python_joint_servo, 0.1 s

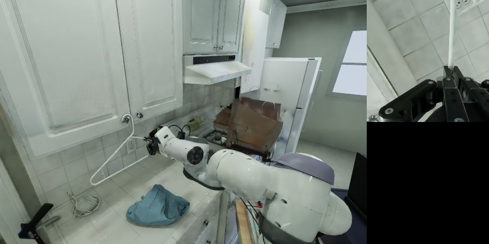R joints -100 -58 75 -141 -17 205 8, 636 -154 370, 79 -59 -18, 13 45 -88, 7. Camera 329 567 777, 15 -91 -38, -99 -16 0
arm.servo_j([-1.741, -1.012, 1.316, -2.469, -0.303, 3.569, 0.137])
arm.gripper.move(0.007)

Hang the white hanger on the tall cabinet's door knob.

arm.servo_j([-1.768, -1.049, 1.344, -2.455, -0.260, 3.583, 0.150])
arm.gripper.move(0.000)
